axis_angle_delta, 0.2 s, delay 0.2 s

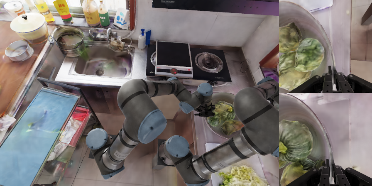R 271 -763 102, 0 34 -94, 0 -94 -34, 8. L 269 -445 101, 1 -35 -94, 1 94 -35, 7. Camera -188 -9 1055, 51 2 -86, 8 -100 2

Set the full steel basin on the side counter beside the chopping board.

right position: 0.0 0.1 -0.4; rotation: 0.98 0.00 -0.19 0.3; gripper: 3.7
left position: 0.0 0.2 -0.6; rotation: 0.81 0.58 0.00 0.6; gripper: 3.7
